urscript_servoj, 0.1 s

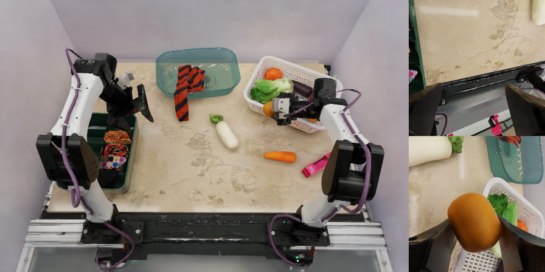R joints -8 95 69 -36 -58 -99, 401 -234 172, 36 80 -48, 82 -2 58, 55. L joints -2 103 100 -81 23 -15, 313 220 210, 8 -40 -91, 19 -89 41, 85. Camera -154 6 977, 48 0 -88, 1 -100 0
servoj([-0.1414, 1.6582, 1.2003, -0.6202, -1.0036, -1.7347]) # right
rq_move(92) # right
servoj([-0.0295, 1.7939, 1.7439, -1.4144, 0.4094, -0.2588]) # left
rq_move(4) # left

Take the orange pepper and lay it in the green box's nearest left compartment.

servoj([-0.0901, 1.5601, 1.0547, -0.3276, -1.1105, -1.7759]) # right
rq_move(132) # right
servoj([-0.0756, 1.8594, 1.7930, -1.4784, 0.5113, -0.3466]) # left
rq_move(1) # left
